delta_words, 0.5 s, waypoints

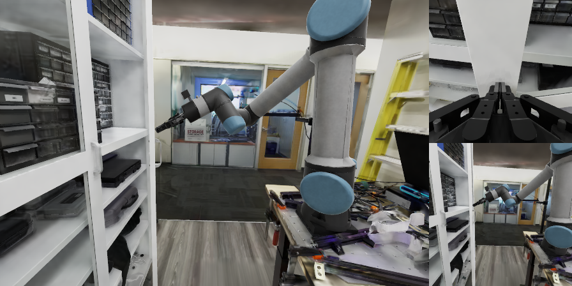R -201 90 667, -85 51 -17, -19 0 98, 1. Camera 166, 1 20 98, 100 -5 0

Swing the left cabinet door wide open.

R left 90 up 1 near 25 cw 6 close 1
